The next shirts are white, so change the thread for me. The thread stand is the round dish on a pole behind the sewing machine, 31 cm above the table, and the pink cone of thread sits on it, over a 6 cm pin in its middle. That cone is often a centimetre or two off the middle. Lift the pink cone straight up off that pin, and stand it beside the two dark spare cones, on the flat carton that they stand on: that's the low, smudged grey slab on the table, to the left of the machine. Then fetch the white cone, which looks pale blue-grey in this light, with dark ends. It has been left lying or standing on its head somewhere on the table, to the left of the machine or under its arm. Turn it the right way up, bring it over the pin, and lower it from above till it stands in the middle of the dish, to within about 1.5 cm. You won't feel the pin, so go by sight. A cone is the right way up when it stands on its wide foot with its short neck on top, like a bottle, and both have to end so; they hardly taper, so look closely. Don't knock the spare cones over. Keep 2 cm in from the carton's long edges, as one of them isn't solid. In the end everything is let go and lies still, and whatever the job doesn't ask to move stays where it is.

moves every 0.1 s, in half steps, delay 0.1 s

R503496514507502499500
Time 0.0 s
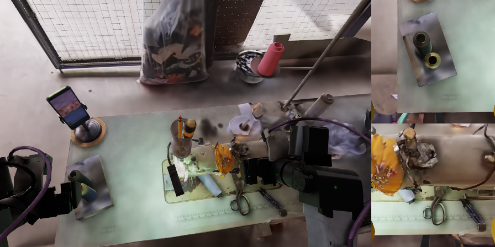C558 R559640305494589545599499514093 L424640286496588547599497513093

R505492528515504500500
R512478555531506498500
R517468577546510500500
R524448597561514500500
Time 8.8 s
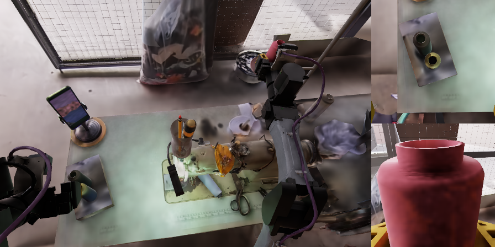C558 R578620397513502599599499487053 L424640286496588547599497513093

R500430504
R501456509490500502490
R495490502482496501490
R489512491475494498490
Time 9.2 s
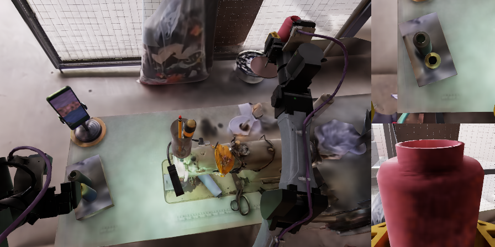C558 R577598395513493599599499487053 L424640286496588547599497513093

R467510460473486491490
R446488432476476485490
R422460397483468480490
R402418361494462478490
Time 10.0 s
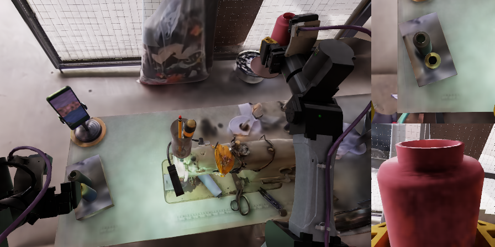C558 R560582368490502600598482510053 L424640286496588547599497513093

R395480362501456481490
R398488361503456482490
R400490356508454482490 L513492501504508502500
R401488348511454483490 L525484502507514505500
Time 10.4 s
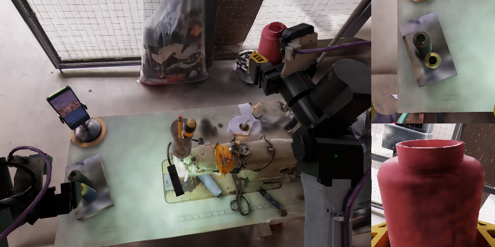C558 R544575346470500595592472529053 L424640286496588547599497513093

R403492344514452482490 L553466503514530508500
R406498343516450483490 L575448501521546513500
R410516347516448483490 L596424493532558518500
R411532352516446483490 L608406485540566519500
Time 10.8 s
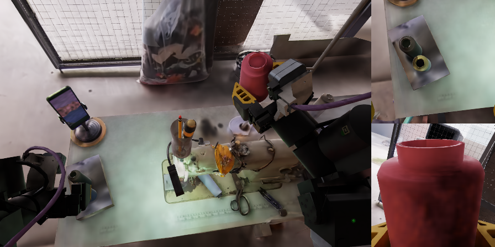C558 R530571320449495586580461545053 L432638287501587550600500498093

R413550361519444482490 L615400475544572519500
R414560370520440483490 L613400469547574518500
R419576394520442483490 L610406466546574515495
R419586414520442484490 L610408466547574513495
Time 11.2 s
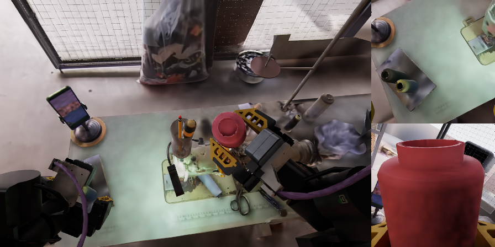C558 R517579298426494567560450562053 L450626283515577562592512463092

R420612447516446483490 L611408462547576511500
R420630468511448483490 L610406460550578510500
R429636488507456483490 L603408457550574506500
R437634495506460485490 L597410454549570503500
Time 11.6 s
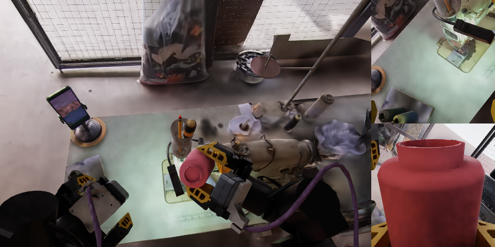C558 R505598290410500544536443574053 L467616278535568565570527434089

R450610494507468490490 L583420457543560501500
R458594497504474491490 L571426460540552497500
R469568496502480494490 L549440471532538496500
R477554497502484496490 L535448478526528494500
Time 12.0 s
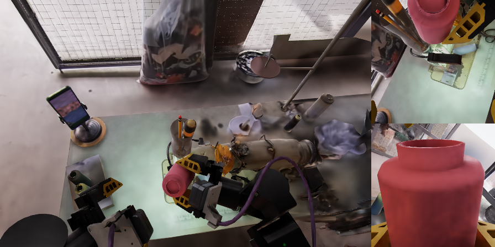C558 R497615290405507531521441578053 L480609273552560561547540421089

R486536496501488498490 L522454483522518494500
R489526495500490500490 L516458487518514493500
R492522494498492499490 L510462491515510491500
R493522495496494498490 L508464492515508491500
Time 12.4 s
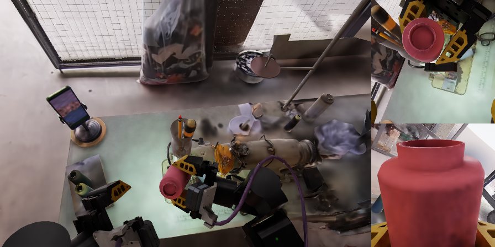C558 R496618290404507528518439577053 L482607271556557560541544420089

R493524497494494498490 L508466492513508490500
R493524497494494500490 L508466492513508490500
R494522498494496500490 L505470493510506491500
R496516498 L503478493509504495500
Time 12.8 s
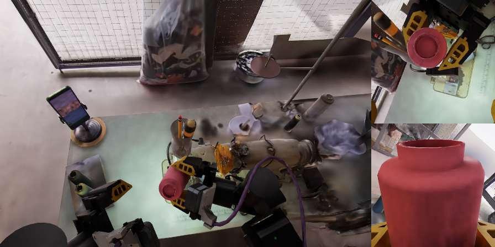C558 R496619290404507527517438577053 L483605271557555560540545420089

R498504499 L502488494503502497500
hold
hold
L501506503
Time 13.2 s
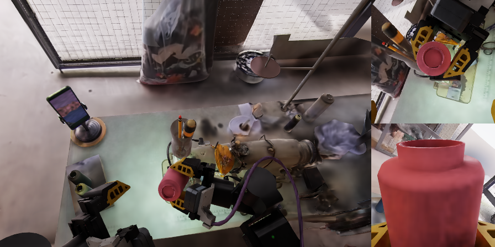C558 R495621289404508526516439578053 L483602270560551562540547422089

L501506503
L501504503
L501504503
L501504503
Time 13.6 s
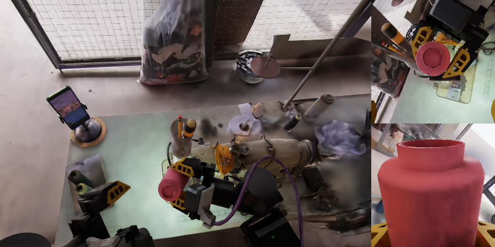C558 R495621289404508525516440578053 L483602270560551562540547422089

L499506502
L500506500
L498504499
L500506500
L511514511
L521520522
L541536546
L555548565496498500500
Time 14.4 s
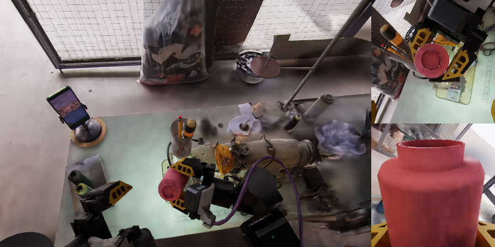C558 R495621289404508525516440578053 L485603271561551561539547421089

L557548572
L553540570498494499500
L541530556503492497500
L531520546506492496500
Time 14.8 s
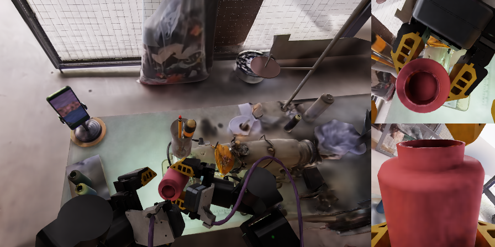C558 R495621289404508525516440578053 L493611279561555557536544418089

L521512537506492496500
L518510534504492495500
L512510527502492496500
L509514521500492500500
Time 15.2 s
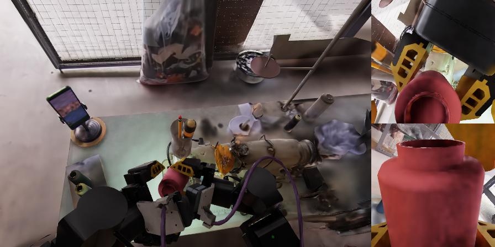C558 R495621289404508525516440578053 L497612283562553558537546419089

L506512518500492500500
L505514515497492501500
L503514514497492501500
L503514514497494501500
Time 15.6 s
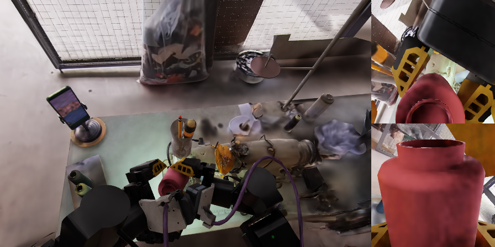C558 R495621289404508525516440578053 L498612284562552559537546420089

L502512512
L501508507
L500504504
hold
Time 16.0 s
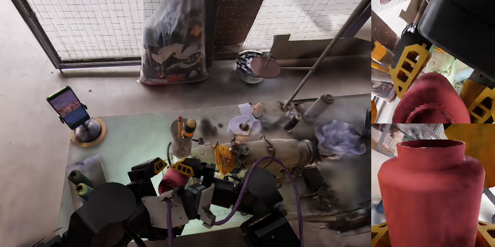C558 R495621289404508525516440578053 L498614285560553560539546420089

hold
hold
L499500497500500500460
L499500497500500500460
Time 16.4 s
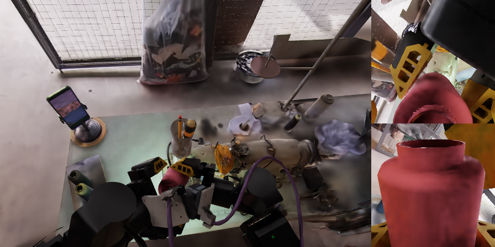C558 R495621289404508525516440578053 L498614286560553560539546420089

L499500497500500500466
L499500497500500500486
L499500497500500500487
L499500497500500500487
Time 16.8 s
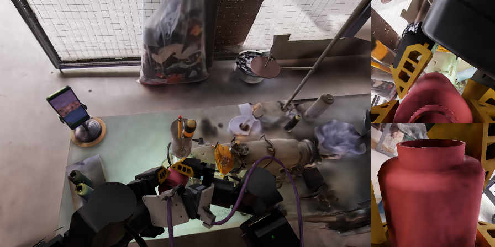C558 R495621289404508525516440579053 L498614286560553560540546420050

L501500498500500500487
hold
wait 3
R500500500500500500524
R500500500500500500524
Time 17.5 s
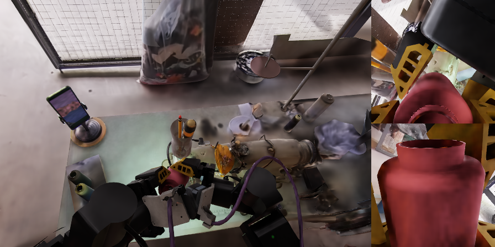C558 R495621289404508525516440578056 L498614286559553560540546420050

R500500500500500500517
L496492500
L496490498
L496492500
R514498497 L496492500
R529496493 L496492500
R555494482 L498492499
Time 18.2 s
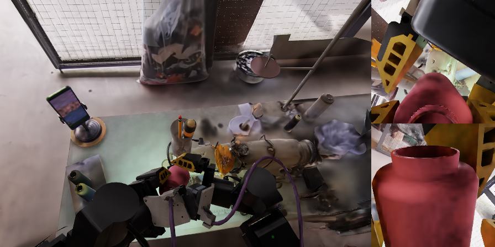C558 R496621290404508526516440578075 L498615286559554560539545420050

R577494472 L498492499
R583488463501498498500 L483492504499494497490
R577486461501500498500 L466494508493486497490
R572462474505516498500 L437496517485472494490
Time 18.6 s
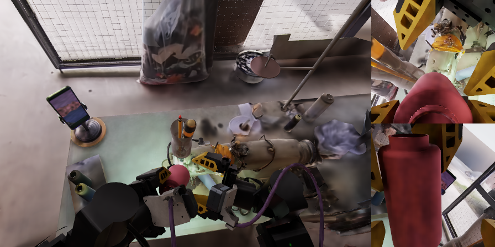C558 R506619290405506531521439576076 L498615286559554560540545420050

R571432482511530500500 L412494524478460491490
R573404492516546503500 L395504543472446488490
R576396500518558503500 L392518554466440488490
R583398513514568508500 L395542573462438488490
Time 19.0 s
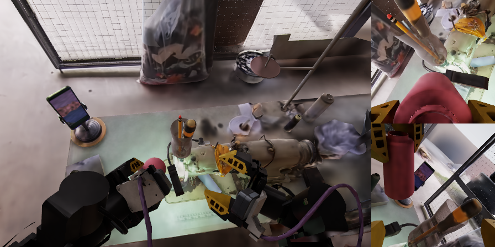C558 R518610289411504545532433568076 L485614290548557567557539427050

R590402527510574513500 L398562587459436489490
R598404530507578518500 L398574592460438487490
R603402528508578523500 L397572591463438489490
R613404526510580528500 L390572586468438489490
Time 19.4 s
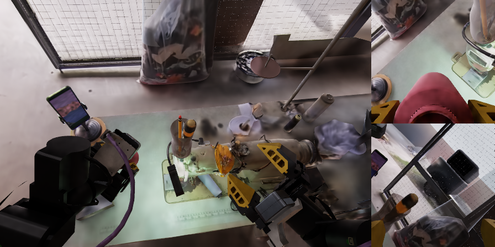C558 R530592290430492571552427544076 L467621303528567569580523445050

R621406523511580531500 L387574583471440488490
R619412517511576531500 L380582573472440488490
R617416510513570531500 L377586570474442489490
R603430502512560527500 L377590561476442490490
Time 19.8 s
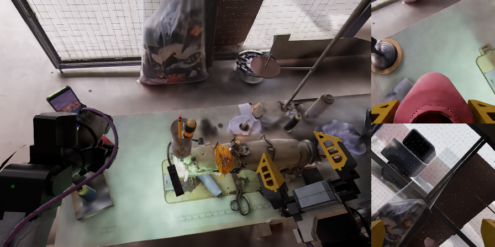C558 R546575292465477591573432511076 L446635317508579561596510474050

R590442497513552525500 L374592557479442489490
R568454494511540520500 L373594549481442490490
R551462491511530515500 L372600541481442488490
R538472492508522512500 L382600528483448489490
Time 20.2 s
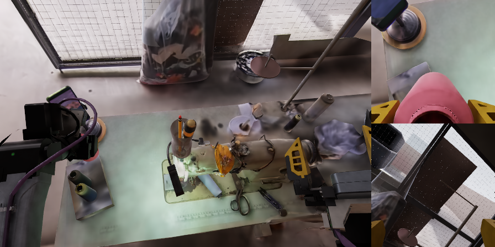C558 R556567293488470595579440491076 L426650324496586551600503503050

R527480492506516507500 L395600518485452489490
R520482493504510506500 L429602509488466493490
R516484494505508504500 L461610501489478495490
R513484495503506503500 L484612497491490496490
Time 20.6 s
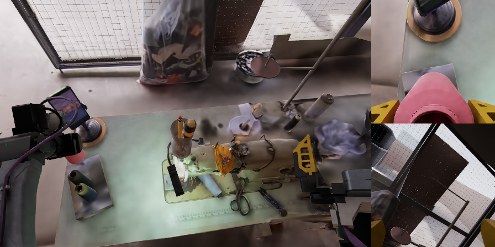C558 R559566292493469595580442486076 L412660326489589545597500524050

R509486495503506503500 L492604499494494498490
R507488494504504502500 L490574502
R506496496 L491548505
L491524507506496502490
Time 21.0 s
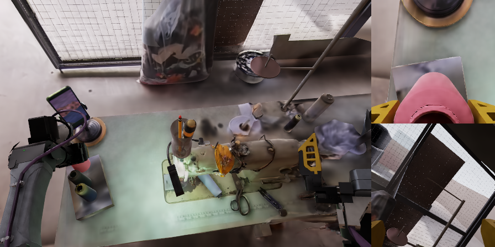C558 R560564292496467594581443484076 L412677324490591539596499527050

L490516502
R496500500 L493512497
R494500500 L494510493
R496502500 L496512490
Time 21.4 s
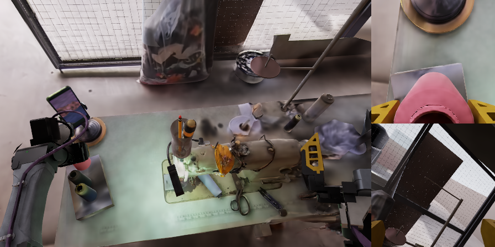C558 R561564292498467594581444482076 L411678326489590542596499528050

L496512490
L496510490
R496502500 L494502493
R497504501 L495498496
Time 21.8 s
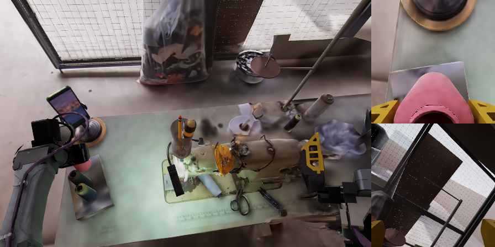C558 R561564292498467594581444482076 L411680325489591541596499528050

R497504501 L497498497
R497504501 L501496498
L501496498
L501496498
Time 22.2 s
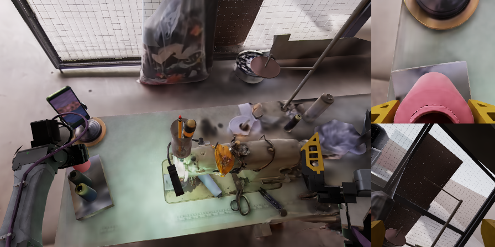C558 R561564292497467594581444482076 L410680325488591541596499529050

L501496498
hold
hold
hold
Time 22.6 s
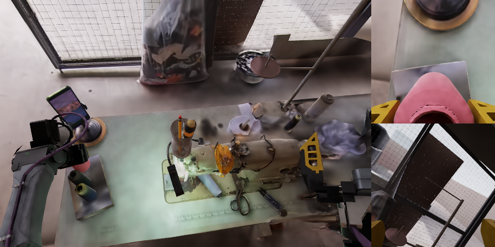C558 R561564292497467594581444483076 L410680325488590541596499529050

hold
L500512500
L498524499
L496534498
L496534500
L494526504
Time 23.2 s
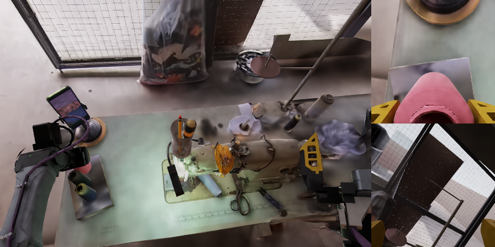C558 R561564292497467594581444483076 L410684323489591540596499529050

L494518508
L496508509
L497504507
L498504506
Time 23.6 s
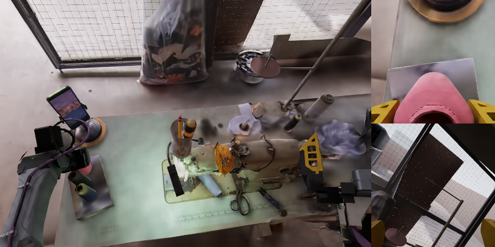C558 R561564292497467594581443483076 L410686324488591541595499530050

L500504504
L501504503
L501504503
L501504503
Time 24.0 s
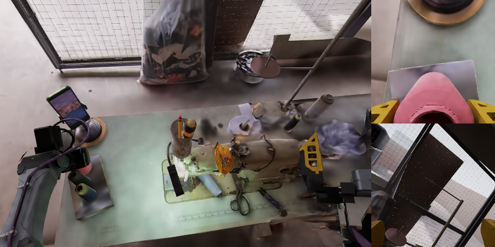C558 R561564292497467594581443483076 L410686324488590541595499530050

L502504501
L502504501
L500504500
L500504500
L500504500
L500504500
L500504500498500499521
L500504500498500499522
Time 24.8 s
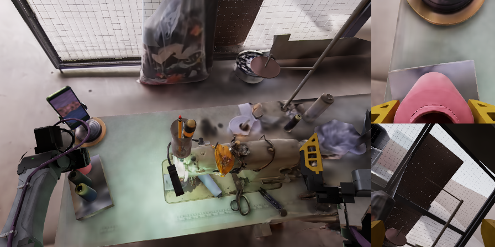C558 R561564292497467594581443483076 L409686324488590541596499530052

L500504500498500499516
L501504498
L501504498
L501504498
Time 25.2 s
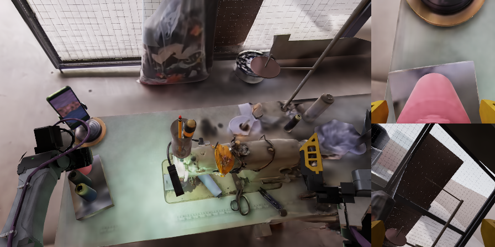C558 R561564292497467594581443483076 L409686324488590542596499530070

L503488493
L504470484
L512438472
L518406462497502501500
L551382461498516504500
L582376459500530506500
